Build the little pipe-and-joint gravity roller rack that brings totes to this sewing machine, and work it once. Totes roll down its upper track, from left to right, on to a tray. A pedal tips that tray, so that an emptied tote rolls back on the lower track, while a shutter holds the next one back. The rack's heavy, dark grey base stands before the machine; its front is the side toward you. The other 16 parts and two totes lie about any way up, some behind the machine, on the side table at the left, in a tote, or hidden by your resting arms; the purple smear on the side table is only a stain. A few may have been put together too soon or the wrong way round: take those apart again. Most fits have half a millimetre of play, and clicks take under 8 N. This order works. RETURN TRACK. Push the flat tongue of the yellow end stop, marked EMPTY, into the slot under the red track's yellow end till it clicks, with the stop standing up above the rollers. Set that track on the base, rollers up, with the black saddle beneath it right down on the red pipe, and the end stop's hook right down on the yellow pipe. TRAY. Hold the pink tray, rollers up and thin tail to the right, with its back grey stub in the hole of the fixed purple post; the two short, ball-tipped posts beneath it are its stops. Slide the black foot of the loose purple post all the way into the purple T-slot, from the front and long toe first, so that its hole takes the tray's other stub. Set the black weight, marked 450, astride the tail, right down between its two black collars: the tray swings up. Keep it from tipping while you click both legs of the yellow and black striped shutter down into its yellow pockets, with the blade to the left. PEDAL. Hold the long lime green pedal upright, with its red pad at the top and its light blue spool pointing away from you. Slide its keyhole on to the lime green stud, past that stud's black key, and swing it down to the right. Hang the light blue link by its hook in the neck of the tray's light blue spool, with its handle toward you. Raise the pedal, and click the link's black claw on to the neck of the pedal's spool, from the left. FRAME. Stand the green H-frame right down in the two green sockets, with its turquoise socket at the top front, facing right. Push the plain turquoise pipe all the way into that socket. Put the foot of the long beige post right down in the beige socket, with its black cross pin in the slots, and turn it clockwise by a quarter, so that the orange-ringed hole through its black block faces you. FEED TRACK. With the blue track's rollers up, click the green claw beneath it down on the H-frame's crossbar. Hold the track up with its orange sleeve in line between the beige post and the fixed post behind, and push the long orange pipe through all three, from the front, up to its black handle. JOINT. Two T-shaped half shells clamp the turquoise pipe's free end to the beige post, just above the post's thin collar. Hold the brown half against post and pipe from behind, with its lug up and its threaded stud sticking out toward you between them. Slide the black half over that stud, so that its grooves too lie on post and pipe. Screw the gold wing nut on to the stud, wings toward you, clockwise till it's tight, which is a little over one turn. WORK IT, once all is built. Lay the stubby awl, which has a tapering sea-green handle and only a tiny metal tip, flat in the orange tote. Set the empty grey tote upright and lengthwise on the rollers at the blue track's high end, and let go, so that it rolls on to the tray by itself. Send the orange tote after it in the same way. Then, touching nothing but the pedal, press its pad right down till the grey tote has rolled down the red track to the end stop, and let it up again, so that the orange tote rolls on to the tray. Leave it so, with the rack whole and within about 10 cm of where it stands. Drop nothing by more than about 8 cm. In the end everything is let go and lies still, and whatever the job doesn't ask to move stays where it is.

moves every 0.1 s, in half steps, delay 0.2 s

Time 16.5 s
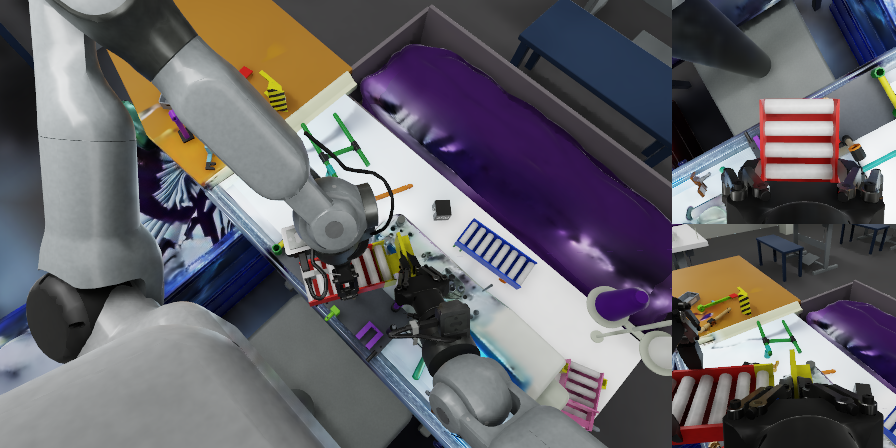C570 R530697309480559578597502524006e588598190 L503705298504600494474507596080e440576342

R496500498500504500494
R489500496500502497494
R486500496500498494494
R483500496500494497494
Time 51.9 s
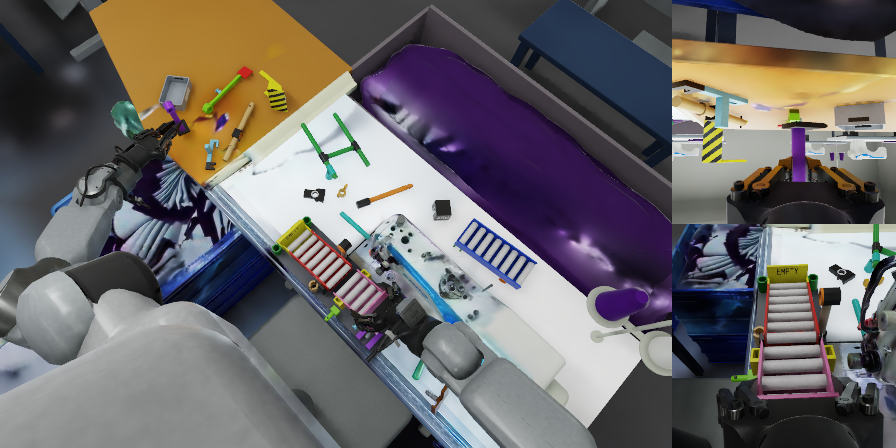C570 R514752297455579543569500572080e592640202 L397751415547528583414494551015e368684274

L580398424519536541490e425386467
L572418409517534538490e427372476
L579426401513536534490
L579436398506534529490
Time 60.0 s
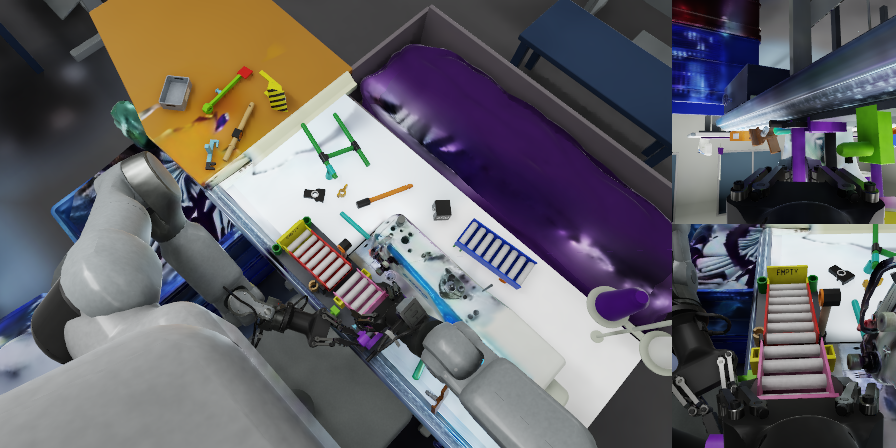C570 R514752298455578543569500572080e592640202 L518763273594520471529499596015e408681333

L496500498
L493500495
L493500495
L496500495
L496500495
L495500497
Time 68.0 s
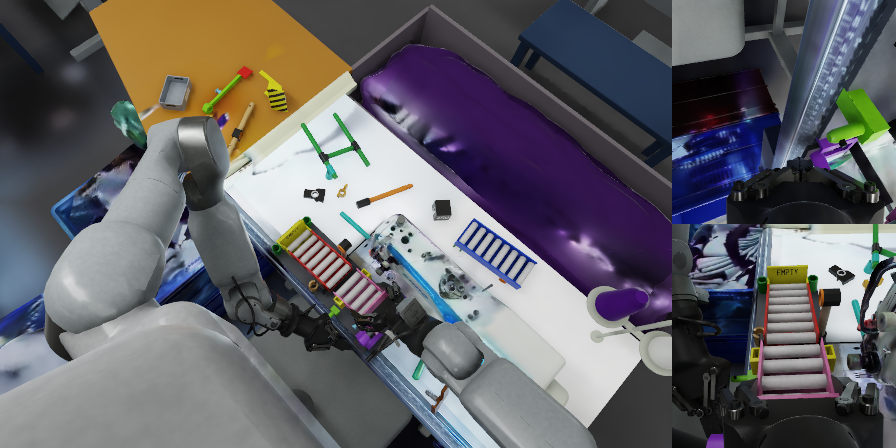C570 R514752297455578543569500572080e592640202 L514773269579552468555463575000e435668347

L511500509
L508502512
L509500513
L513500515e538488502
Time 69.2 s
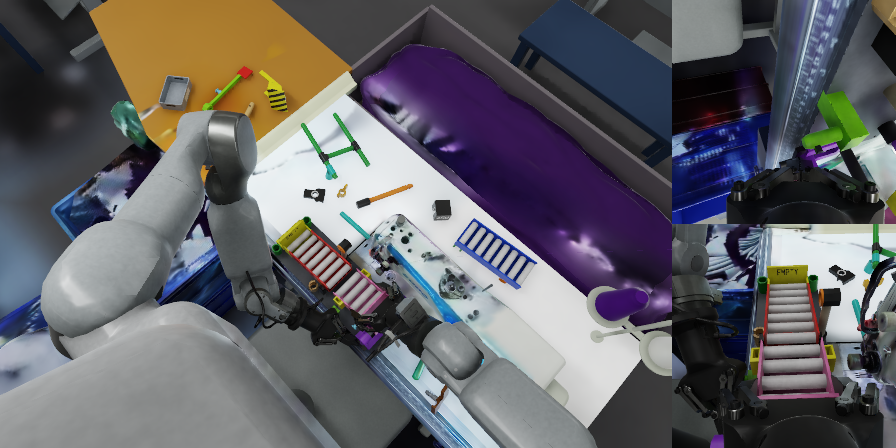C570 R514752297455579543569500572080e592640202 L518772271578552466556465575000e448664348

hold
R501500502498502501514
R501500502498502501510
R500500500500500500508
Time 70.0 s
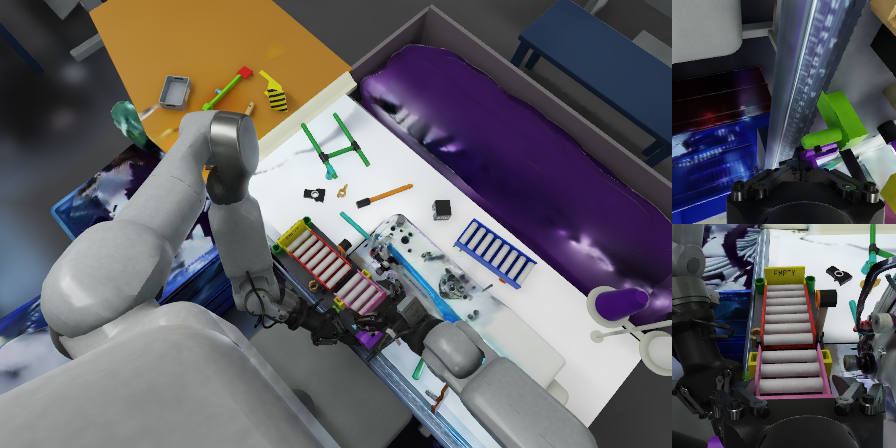C570 R514752298456578543570500572088e592640202 L518772271579552466556465575000e448664348

hold
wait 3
L505500506
L508500512502498499500
L509500513
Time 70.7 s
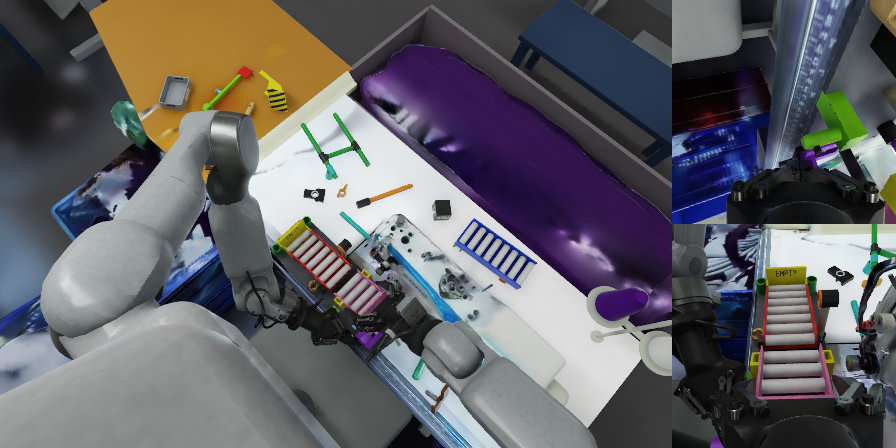C570 R514752298455578543570500572088e592640202 L518772271578552466556465575000e449663348

L508502512503496500500e521494497
L509502516e527492498
L505502515
L505502515
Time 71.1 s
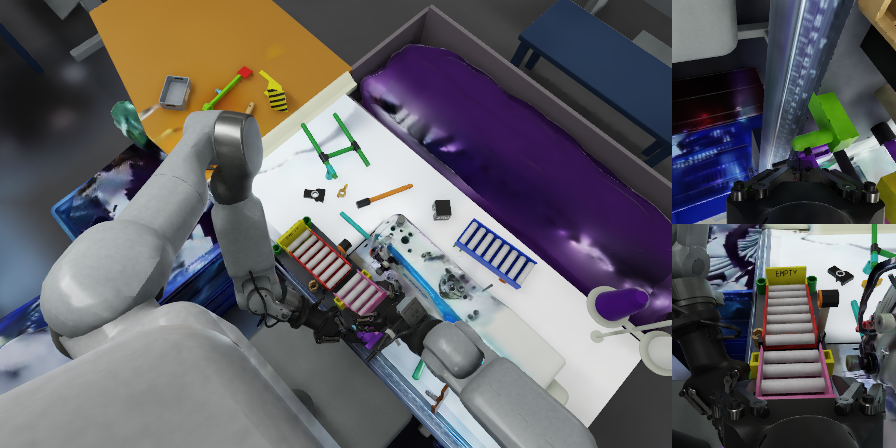C570 R514752298455578543570500572088e592640202 L519772273579552467555464576000e451663348

L505502515
L505502515
L505504515
L505504515
L505502515
L505502515
L505504515
R503494495 L494502502503498500525
R506486492502498499500 L485502489503498500525
R517466483 L458484491498506507521
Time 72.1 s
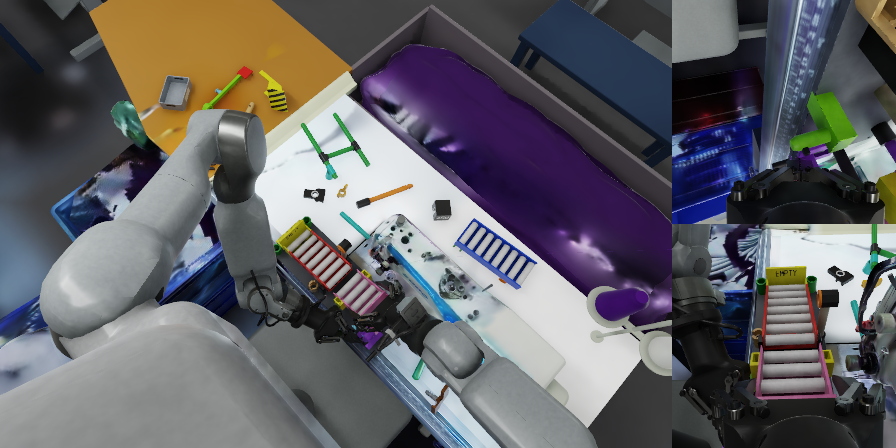C570 R514751297455578543570500572088e592638200 L518772272579552467555464575010e451660349

R528450474 L441462498496512514507
R536442472 L416440516495518525500e494384542
R536442472 L403424525495522534500e491348542
R506440455516516510500 L406424554504514539500
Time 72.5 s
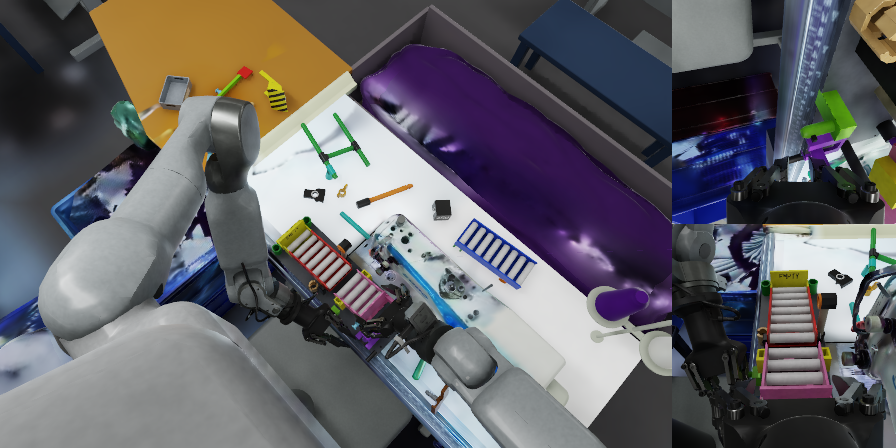C570 R518743293455578543569500573088e592634192 L507767273570560460565472571024e449649352

R479438439528530521500 L411428565510506542500
R481458411524544525500 L420440579512496542500
R502470414520552523500 L427452594516486544500e452362491
R526494401508554519500 L437468604518474543500e446390486
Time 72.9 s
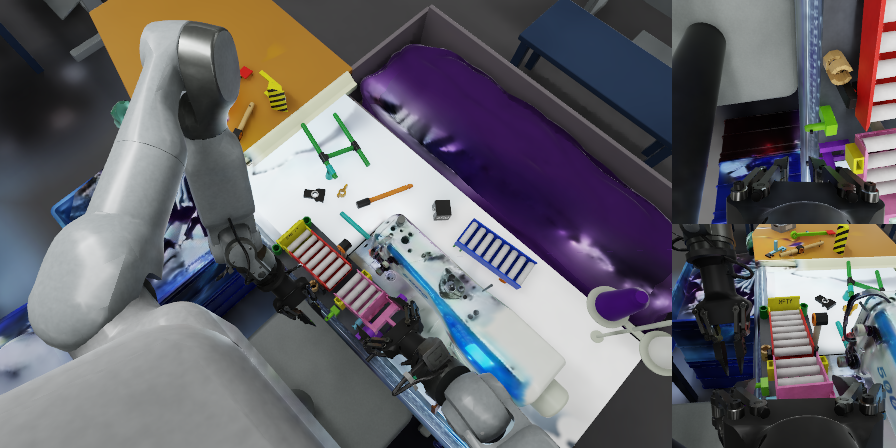C570 R518731283457565563581496559088e588632168 L489755288546580462574490566024e445618356

R547516392497556515500 L450478608518466540500
R557530388492552509500 L454492613516462537500
R557540388490544503500 L461498618513460534500e464460489
R555542389489538499500 L463504626510456531500e455478494
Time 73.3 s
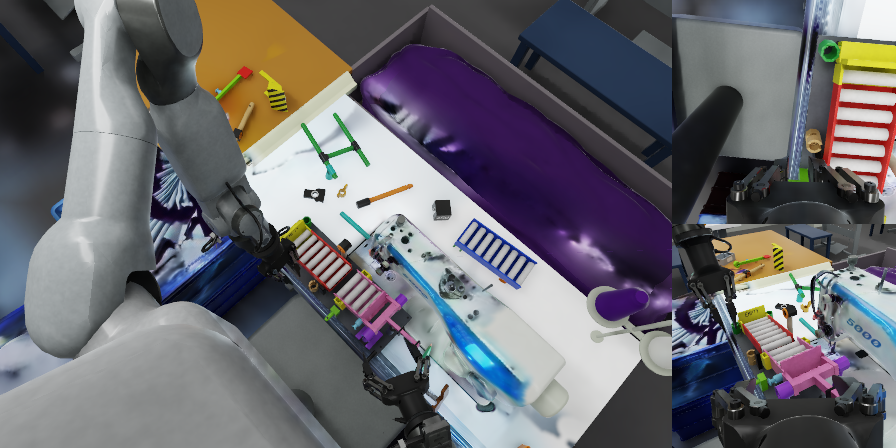C570 R526731265477559577597503526088e575630141 L477752312525595481557502582024e438599353

R551542388489536496500 L475506627511454525500
R547540386490532495500 L473506628510456523500
R543542381489528496500 L472506627507456520500e467506502
R528528426493518498500 L468504632507458518500e456514504
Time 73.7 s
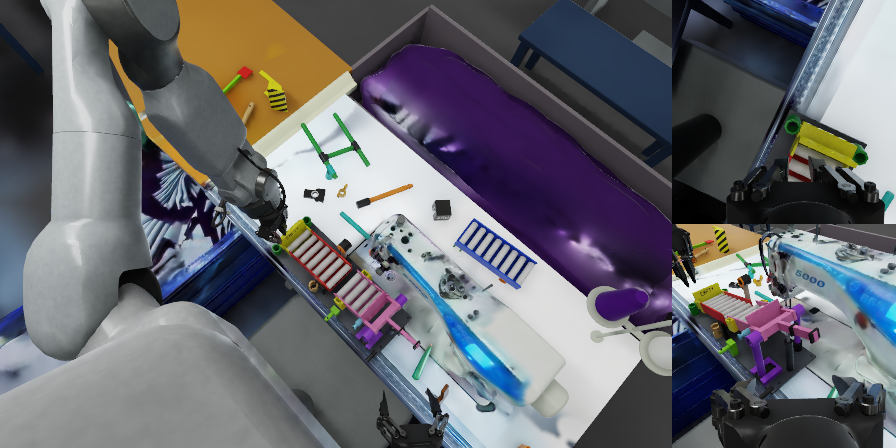C570 R536739244498564577600502501088e562625127 L468753338507600493526505596024e432594352

R511512470496506498500 L467500631506458513500
L466494632506462510500
L459492630508464509500
L446490628509466508500e453518501
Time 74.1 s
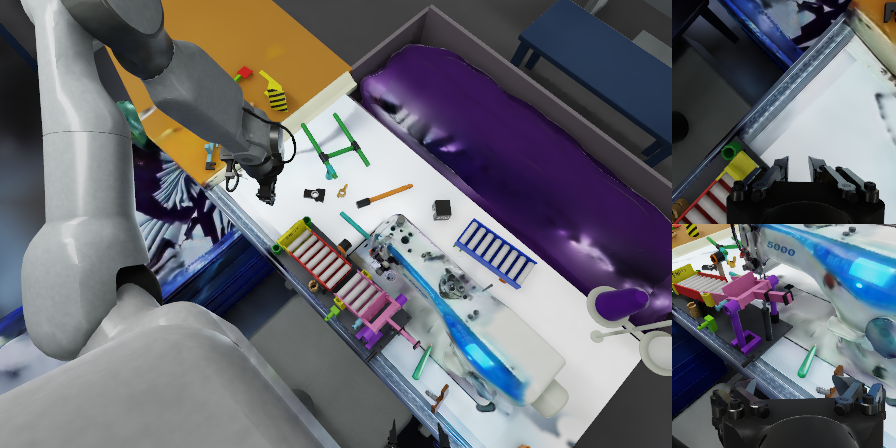C570 R540743234504567574600500494088e556621122 L460753364497600496495503600024e426596353

L439490623508468503500e443522501
L440488620512468495500
L437486620513470494500
L423494610512468490500
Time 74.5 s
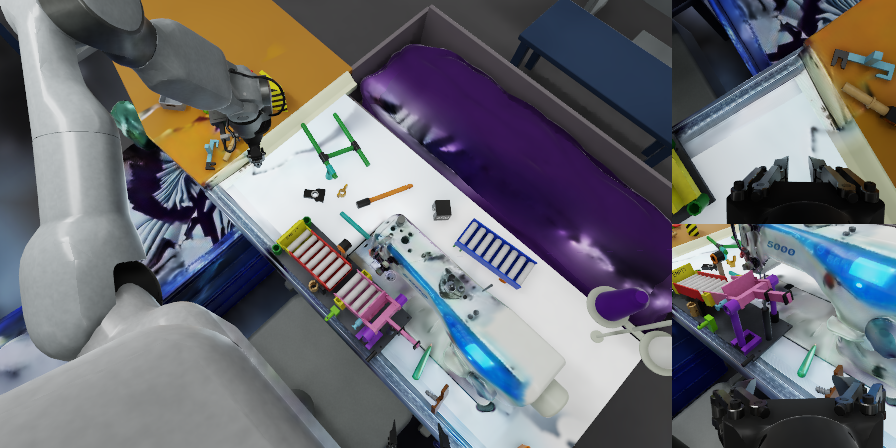C570 R540743234504567574600500494088e556621122 L449751390495600502472496596024e417600352

L422500612513466484500e417542489
L415510607514464480500e405558484
L419514609516462476500
L421520605517460470500
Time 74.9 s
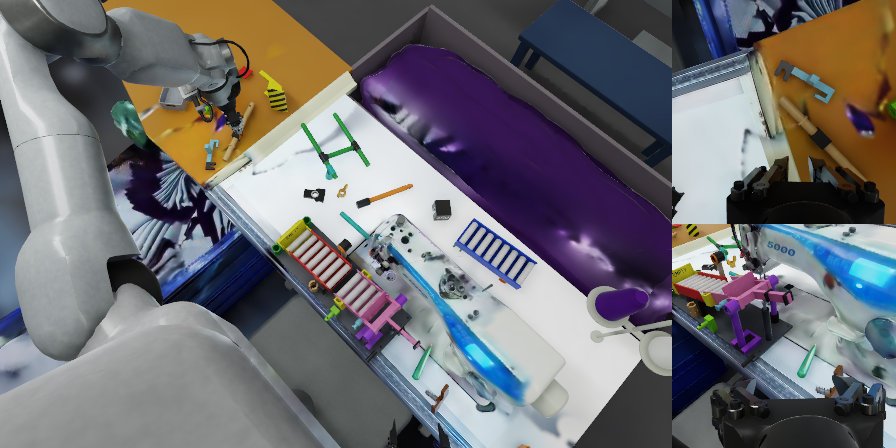C570 R540742234504567574600500494088e556621122 L431751415507599512445493584024e403609350

L417526606521460469500
L413536601524458466500
L416540598525456465500
L442526555514476483500
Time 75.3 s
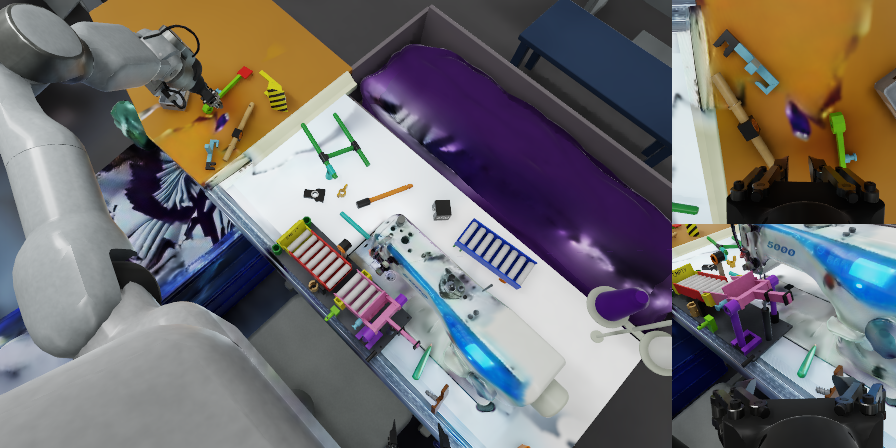C570 R540742234504567574600500494088e556621122 L417756437526591532422500562024e395621349

L471512512
L504500502
L504502499
L503502497
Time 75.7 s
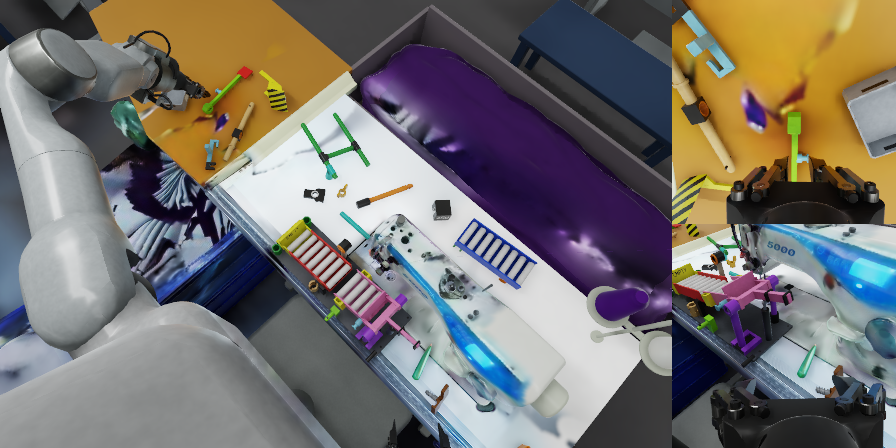C570 R540742234504567574600500494088e556621122 L411758442527589538418501557024e394627349

L503502497e492502497
L503502497
L497502497
L497502497
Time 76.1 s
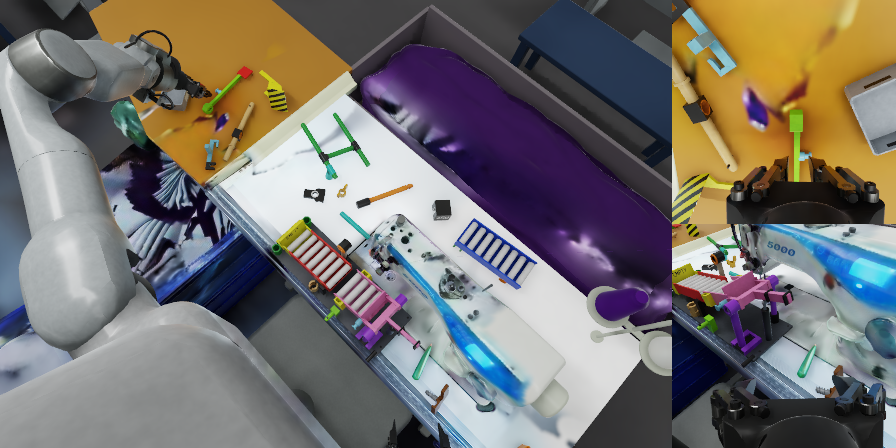C570 R540742234504567574600500494088e556621122 L412758442527588538418501557024e394627349

L497502497
hold
hold
hold
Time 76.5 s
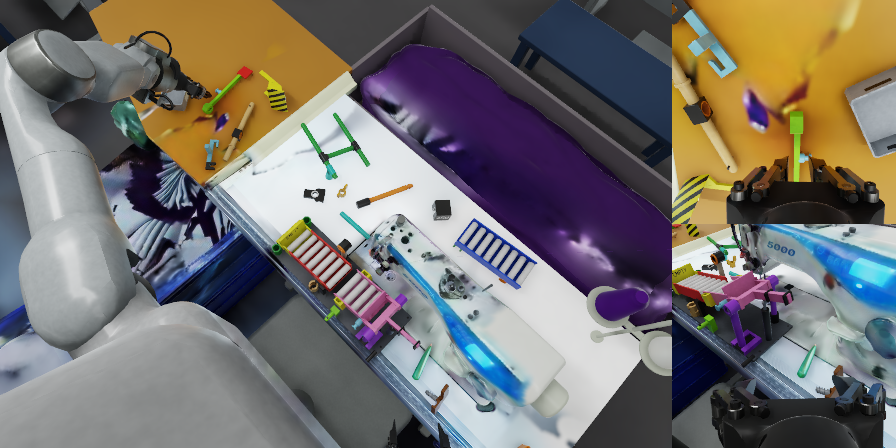C570 R540742234504567574600500494088e556621122 L411758441527589537418501557024e394628349

hold
hold
L504514505501500502508
L506528510503500500508
L512534514503502500505
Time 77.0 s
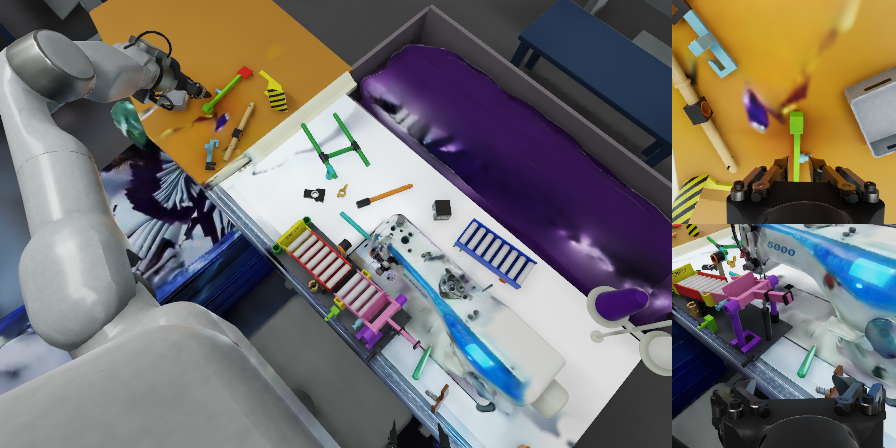C570 R540742234504567574600500494088e556621122 L411760441527589538418501557026e395629350

L509534516
L510530518
L508526519
L506520516
